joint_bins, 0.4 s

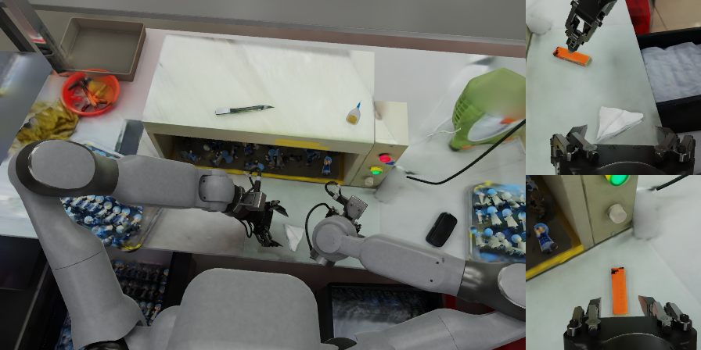R joints 54 27 -98 136 150 17 78, 387 -268 60, 43 -25 -87, -50 -87 0, 50. L joints 118 68 -71 -115 -88 5 17, 334 -95 55, -7 -61 -79, -99 13 -1, 87. Camera 51 -46 1124, 39 2 -92, 9 -100 1

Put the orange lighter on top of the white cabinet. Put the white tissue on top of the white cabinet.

136 133 115 126 131 132 120 144 131 130 128 129 128 128 125 255
